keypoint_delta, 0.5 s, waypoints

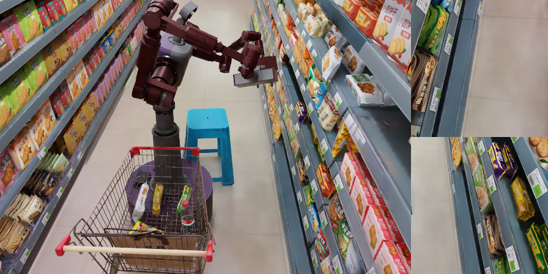R 239 677 1407, 34 51 79, 93 -28 -22, 63. L 332 900 1833, 10 67 -73, -99 6 -8, 72. Base. Head -8 34. Camera 921, 0 56 83, 100 0 0

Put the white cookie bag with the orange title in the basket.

R598365528584496481548460459 L500500500505499501496500500 B500500500 E500500
